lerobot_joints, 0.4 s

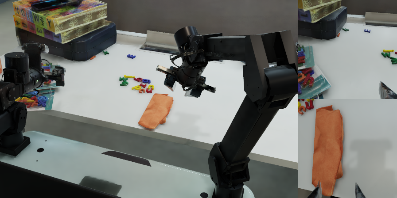R joints 40 68 48 -33 6 37, 258 -109 125, 51 31 -80, 9 -95 -30, 35. L joints 4 4 2 -7 -1 -2, 241 311 130, 98 6 -19, 6 -100 3, 88. Camera -676 -330 673, 81 28 -52, 32 -95 1
{"right_j1.pos": 40.4, "right_j2.pos": 67.9, "right_j3.pos": 48.3, "right_j4.pos": -32.6, "right_j5.pos": 5.7, "right_j6.pos": 36.6, "right_grip.pos": 40, "left_j1.pos": 4.4, "left_j2.pos": 4.0, "left_j3.pos": 1.6, "left_j4.pos": -6.9, "left_j5.pos": -1.2, "left_j6.pos": -1.5, "left_grip.pos": 100}

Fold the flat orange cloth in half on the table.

{"done": true}
